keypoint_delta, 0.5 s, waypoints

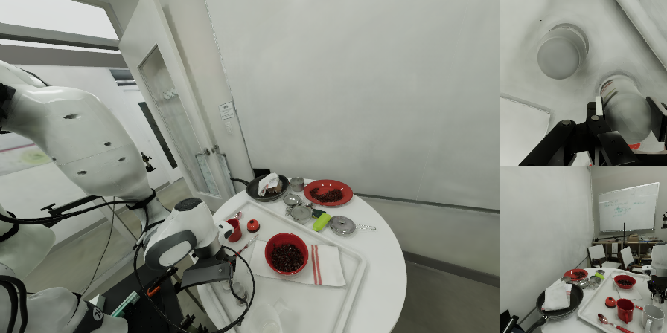R -235 534 312, -2 100 0, -100 -2 -3, 38. Camera 592, -10 38 92, 97 25 0

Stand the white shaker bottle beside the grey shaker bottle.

R503504506469499500544502502
